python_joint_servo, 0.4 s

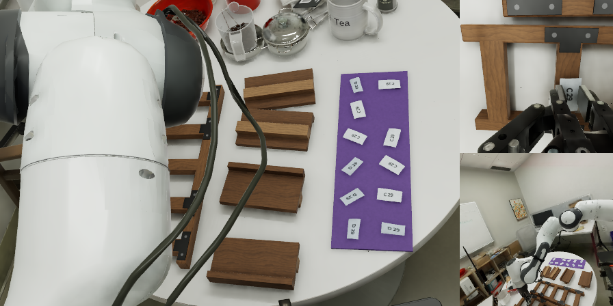R joints -10 69 30 -69 -39 131 -43, 733 141 51, 3 0 -100, -95 31 -3, 20. Camera -84 -175 853, 61 10 -79, -15 -96 -23
arm.servo_j([-0.174, 1.207, 0.528, -1.213, -0.678, 2.285, -0.747])
arm.gripper.move(0.020)

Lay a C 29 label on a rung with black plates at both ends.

arm.servo_j([-0.185, 1.216, 0.541, -1.207, -0.678, 2.279, -0.756])
arm.gripper.move(0.008)
